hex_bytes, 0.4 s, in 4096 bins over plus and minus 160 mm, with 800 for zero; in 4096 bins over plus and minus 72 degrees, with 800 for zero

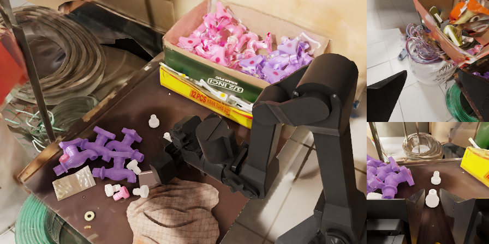R -32 628 466, -65 35 68, 72 0 69, 26. L -433 358 209, -39 63 67, 86 -2 51, 86. Camera 655, 0 78 63, 100 0 0

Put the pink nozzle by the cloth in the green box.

98E7126AD87673F6C9B05800800800800800800005
